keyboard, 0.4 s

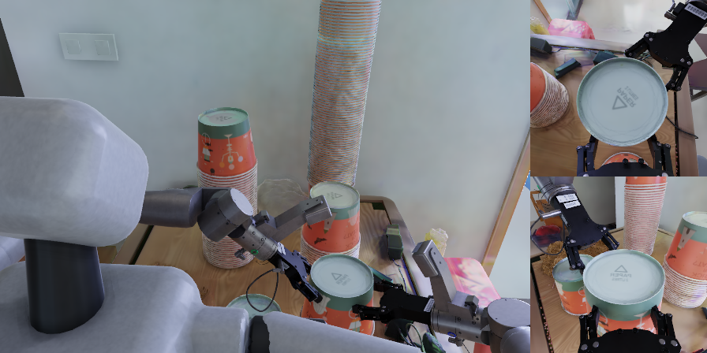R 208 603 560, -74 34 58, 62 2 79, 70. L 107 596 589, 67 74 7, 11 0 -99, 70. Camera 810, 1 50 87, 100 -1 0

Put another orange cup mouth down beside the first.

R> a3 f50 s11 L> a3 f49 s10 j2
